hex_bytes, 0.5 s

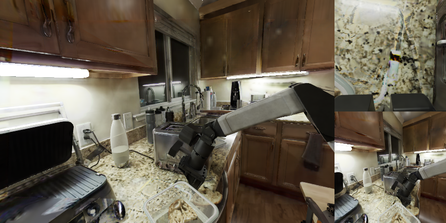R 81 380 445, -43 90 10, 35 7 93, 1. Camera 393, -1 18 98, 100 6 0

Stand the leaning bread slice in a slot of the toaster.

9217AD68C84D8F76F5F72
